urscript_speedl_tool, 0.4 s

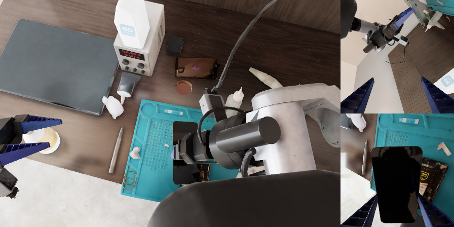R 38 666 134, -43 89 13, 90 42 7, 66. L -216 535 148, 99 -1 11, -7 70 71, 82. Camera 777, 0 94 33, 100 0 0

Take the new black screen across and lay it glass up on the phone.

speedl(in_tool([-0.071, 0.098, 0.081, -0.89, -0.23, 0.48]), a=5) # right
rq_move(105) # right
speedl(in_tool([-0.001, -0.001, 0.000, 0.00, 0.00, 0.00]), a=5) # left
rq_move(52) # left
